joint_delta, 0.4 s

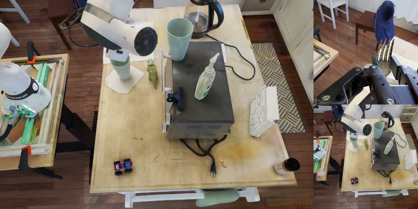R joints -14 4 2 -119 43 77 36, 409 110 308, -43 76 -48, 85 52 6, 26. Camera 562 -500 832, 1 45 -89, 100 -8 -2

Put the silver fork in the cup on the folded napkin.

R507507506490534483545475
